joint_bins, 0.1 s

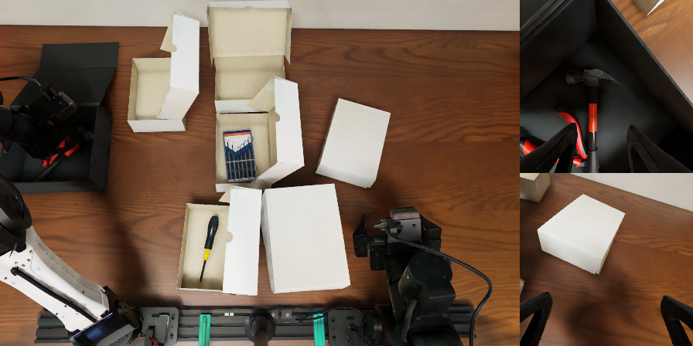R joints 5 1 10 -38 9 -12, 203 -261 137, 88 -8 -48, 7 -95 29, 90. L joints 32 122 95 -62 20 72, 379 427 76, 19 -27 -94, -66 -75 8, 40. Camera 66 13 790, 33 -3 -94, 1 -100 3

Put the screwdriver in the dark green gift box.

128 128 128 128 128 128 255 121 110 108 132 125 111 112
